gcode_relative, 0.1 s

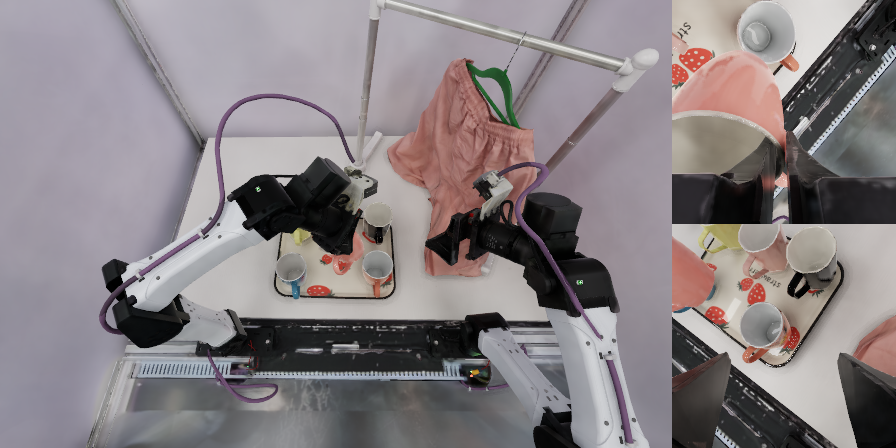R 178 -194 292, 64 60 -48, 53 -80 -29, 82. L 156 10 281, 19 -56 -81, -70 -65 29, 7. Camera -112 16 856, 49 3 -87, 1 -100 -3

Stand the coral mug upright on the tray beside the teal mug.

T1 G91 G1 X-0.1 Y-2.8 Z-0.6 A-2.1 B-1.1 C0.4 S82.8
T2 G91 G1 X-0.7 Y0.7 Z-1.5 A2.5 B-0.1 C0.0 S0.0
